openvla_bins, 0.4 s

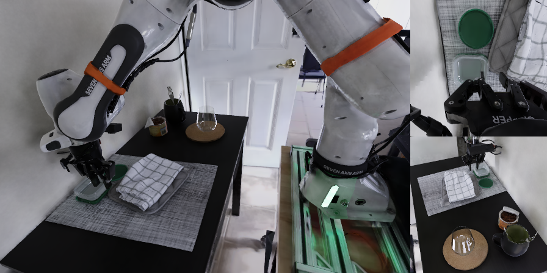R -321 147 664, 8 85 52, 96 8 -27, 38. Camera 521, -5 -84 -54

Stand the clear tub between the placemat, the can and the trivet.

129 129 128 128 129 128 102
